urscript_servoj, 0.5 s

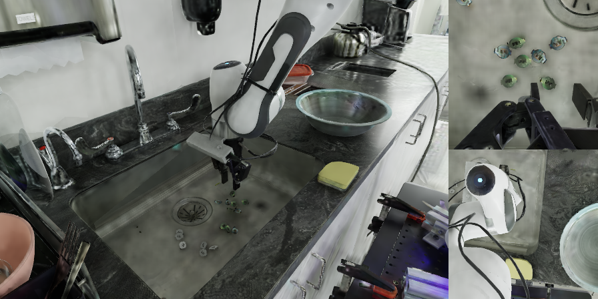R joints -4 37 7 -118 -8 154 106, 577 37 50, 0 0 -100, 99 -16 0, 40. Camera 193 590 572, 50 -69 -52, -82 -57 -3
servoj([-0.0668, 0.6397, 0.1207, -2.0636, -0.1316, 2.6940, 1.8533])
rq_move(137)

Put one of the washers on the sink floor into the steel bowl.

servoj([-0.0661, 0.6433, 0.1188, -2.0589, -0.1352, 2.6949, 1.8563])
rq_move(134)
